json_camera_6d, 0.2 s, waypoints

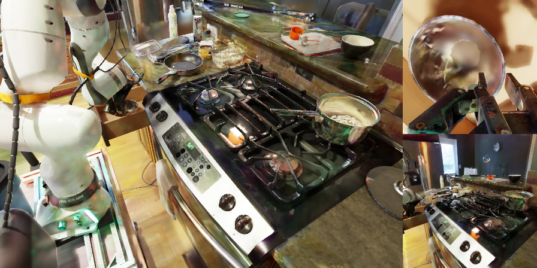R -417 -110 1179, 2 54 84, -26 81 -52, 30. Camera 802, 0 -73 -68
{"arm": {"position": [-0.417, -0.110, 1.179], "rotation": [0.966, 0.205, -0.157, -0.257, 0.813, -0.522], "gripper": 0.030}}

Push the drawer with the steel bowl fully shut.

{"arm": {"position": [-0.419, -0.136, 1.102], "rotation": [0.962, 0.206, -0.177, -0.268, 0.825, -0.497], "gripper": 0.023}}
